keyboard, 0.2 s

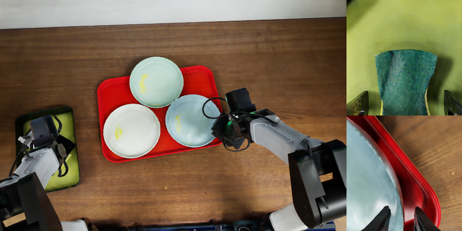R 146 882 279, -28 95 16, 79 32 -52, 23. L -369 889 214, -36 91 21, 52 1 86, 68. Camera 909, 0 93 36, 100 0 0

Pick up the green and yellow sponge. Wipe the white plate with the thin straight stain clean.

R> a1 j1 x23 L> x39
